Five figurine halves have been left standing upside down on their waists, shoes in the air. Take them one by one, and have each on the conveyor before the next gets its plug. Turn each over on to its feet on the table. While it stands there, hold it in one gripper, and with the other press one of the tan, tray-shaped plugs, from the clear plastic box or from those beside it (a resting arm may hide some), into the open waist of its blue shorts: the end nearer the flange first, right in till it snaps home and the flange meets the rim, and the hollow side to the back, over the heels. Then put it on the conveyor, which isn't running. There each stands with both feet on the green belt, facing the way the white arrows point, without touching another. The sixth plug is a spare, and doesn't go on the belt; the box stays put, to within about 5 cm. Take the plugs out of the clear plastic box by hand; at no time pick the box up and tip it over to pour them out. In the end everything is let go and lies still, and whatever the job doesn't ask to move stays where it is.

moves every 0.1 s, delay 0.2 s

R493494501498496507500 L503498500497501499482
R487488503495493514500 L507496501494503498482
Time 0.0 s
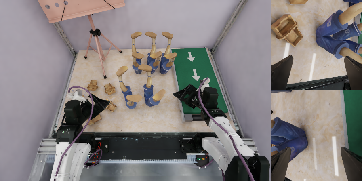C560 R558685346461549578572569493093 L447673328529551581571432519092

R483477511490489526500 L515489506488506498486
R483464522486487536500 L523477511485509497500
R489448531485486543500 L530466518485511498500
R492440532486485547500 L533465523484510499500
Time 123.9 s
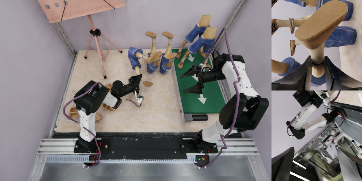C560 R552648343412547511533575442080 L503680378588500547497600506021

L506429416539522497490
L510443412531528497490
L515461410516533497490
L518476411504537498490
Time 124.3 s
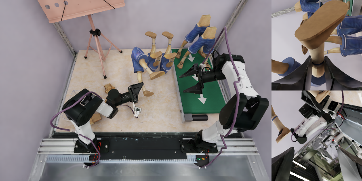C560 R552648343412547511533575442080 L505669353595494531495595532021

L518490417490538501490
L516499424479537504490
L511502438476531505490
L507500448477526505490
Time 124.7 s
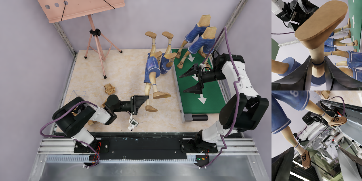C560 R552648343412547511533575442080 L511666329600496497505596528021

L503495463485518503490
L500489474492512500490
L498482484500507497490
L497478491505504494490
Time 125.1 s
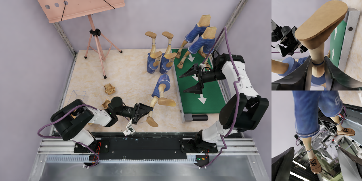C560 R552648343412547511533575442080 L515672315597501474499600498021

L497476494508503492490
L497475495509503491490
L497475495510503491490
L497475495510502491490
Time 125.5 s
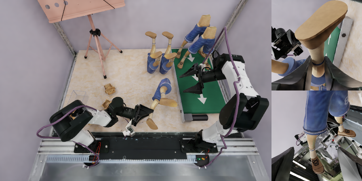C560 R552648343412547511533575442080 L515673313596502471495600492021

L497476497510502491490
L498478498510501492490
L499486499507501494490
L500495500504500497490
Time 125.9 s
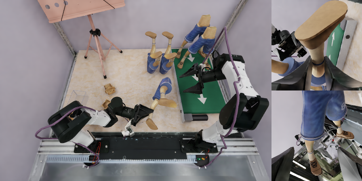C560 R552648343412547511533575442080 L515669312595499469499600495021

hold
L500503502
L501506502
L501506502498499502490
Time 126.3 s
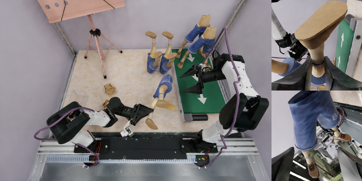C560 R552648343412547511533575442080 L514665311595496468505600502021

L501506502498499502490
L500506502498499502490
L500506502498499502490
L500506501498499502490
L500505501
L500504501
L500504501
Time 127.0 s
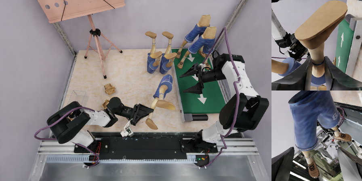C560 R552648343412547511533575442080 L514666311595496468505600502021

L500503501
hold
hold
hold
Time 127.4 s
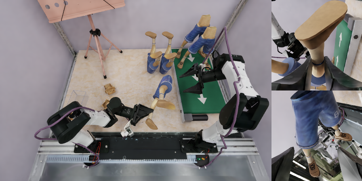C560 R552648343412547511533575442080 L514667312595497469503600500021

hold
hold
R496499506500501499512
R493499512501502499512
R484498515502503499509
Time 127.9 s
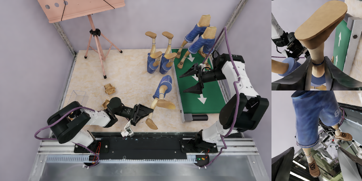C560 R552648343412547511532574442082 L514667312595497469503600500021

R476498516504502499500
R472500514504501499500
R472503511504501499500
R474508511503502499500
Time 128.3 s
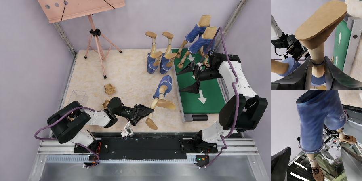C560 R547648346413547511532574441092 L514667312595497469503600500021

R475511511503503499500
R477512509502502499500
R478512507502502499500
R483510505502501498500
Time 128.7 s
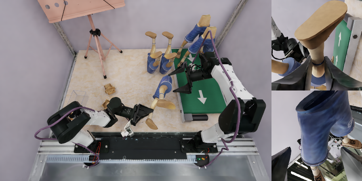C560 R538650346412546510532573440092 L514667312595497469503600500021

R488509502501501498500
R494505503503501498500
R498503504504501498500
R499502504504501498500
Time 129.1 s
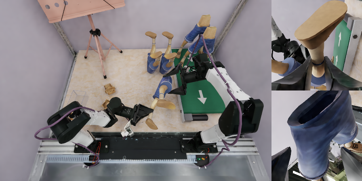C560 R533653346412546508532572438092 L514667312595497469503600500021

R499502503504501498500
R499502503504501497500
R499502502504501497500
R499501502504500498500
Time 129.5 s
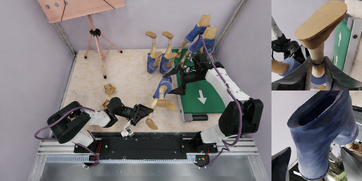C560 R533653346412546508532572438092 L514667312595497469503600500021

R500501502
R500502502
R500502501
hold
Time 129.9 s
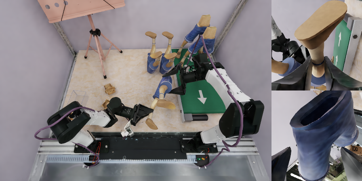C560 R532653347413547510533573440092 L514667312595497469503600500021

hold
hold
R500501500499500500460
R500501500499500500460
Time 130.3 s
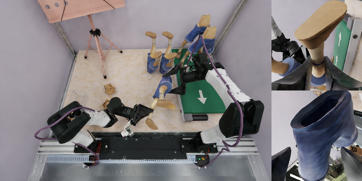C560 R532654347413548511533573441092 L514667312595497469503600500021

R500501500499500500460
R500501500499500500460
R500500500499500500460
R500500500499500500460
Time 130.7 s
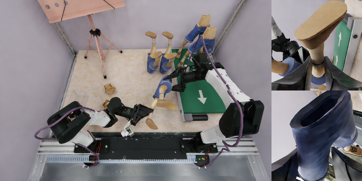C560 R532654347413548511533573441058 L514667312595497469503600500021

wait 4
R499494498499500503490 L500504500498500502540
R497488497500499505490 L500509499497500503540
R497488497500499505490 L500509499496500503540
R497487497500499506490 L500516500493500506519
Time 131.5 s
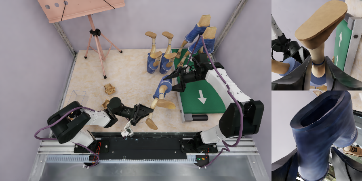C560 R532654347413548511533573440058 L514666312595496469505600503040

R497487496500499506490 L493520499490503508516
R497487497500499506490 L487522497489505509510
R497487497500499506490 L475528503485504512500
R497487496500499506490 L464534509481501514500
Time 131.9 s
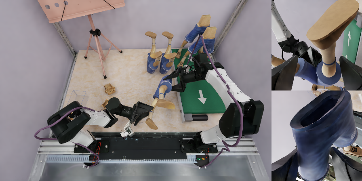C560 R532654347413548511533573440058 L514663312595493468510599508076

R497487497500499506490 L462544522471493520500
R497488497500498505490 L467555529460486524500
R498487499506498504490 L477564530451483529500
R498488501511498502490 L483573529444480532500
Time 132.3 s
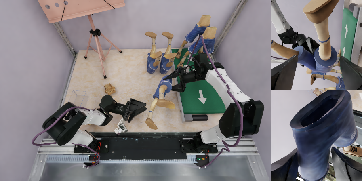C560 R532653347413548511532573440058 L505664318596495473507600507076

R499486504520497500490 L486575524442480533500
R499484505528496498490 L486570523443480533500
R498481506536494498490 L483565517445481533500
R497480507542493497490 L479562511446481533500
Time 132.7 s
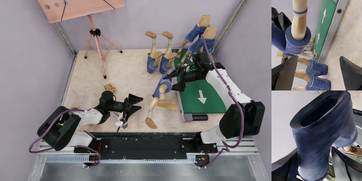C560 R532651347411545512531577445058 L501675328599508489489596475076

R494480509546492498490 L472559503448480534500
R493482510547491498490 L467557497449479535500
R491483512548490500490 L458553492452477537500
R489484513548489501490 L452549488456476539500
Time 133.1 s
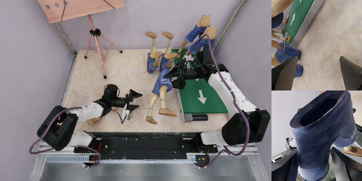C560 R530645347410540519534589470058 L500682336597525499478582448076

R489485513547488502490 L443544482460476542500
R488485512546489502490 L436539477463477545500
R489485513545490502490 L426530472468478548500
R490485513544492502490 L419522468472479551500
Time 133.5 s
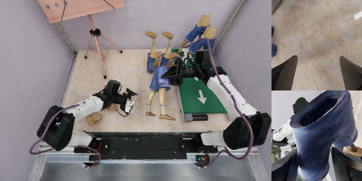C560 R527642348407531522533594507058 L493689341586551507471559425076

R490484516544494501490 L411515467478484556500
R490484518545495501490 L405508467482489559500
R488485522548497501490 L410507471486498557500
R486488526550498501490 L415511474486504555500
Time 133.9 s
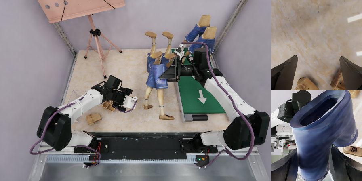C560 R523640349404520518526587542058 L476691343554583515467537413076

R482493530552501500490 L432517472484506545500
R479496534553504500490 L448517472483506535500
R478502537550508500490 L464511472484504523500
R478506540548512501490 L474505474486502516500
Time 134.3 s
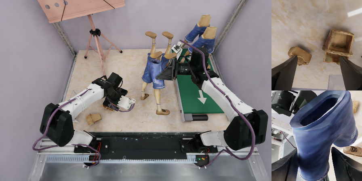C560 R519638350402512516520571568058 L461691345520597516456523413076

R482511540541515502490 L480503474487500512500
R485514538537516502490 L482503474487499510500
R491515534529516502490 L484504473486498509500
R494514531523515501490 L485504473486498508500
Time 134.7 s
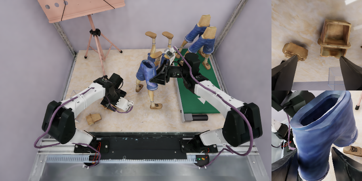C560 R511645353401507515516544588058 L456693345508599514450516415076

R498509529518514501490 L485504473486498508500
R500505528515514501490 L485504473486498508500
R502498527515513501490 L485504473487498508500
R502494526515513501490 L486504475488498507500
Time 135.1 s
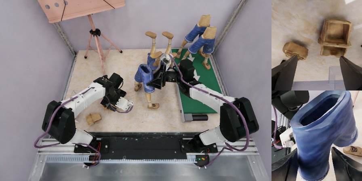C560 R509653354402507517518537591058 L456693345508599514450516415076

R502490525515512502490 L487503477489498506500
R502490525514512502490 L487503478490498506500
R502490524514512502490 L488502479491498506500
R502490525513512502490 L490502482492498505500
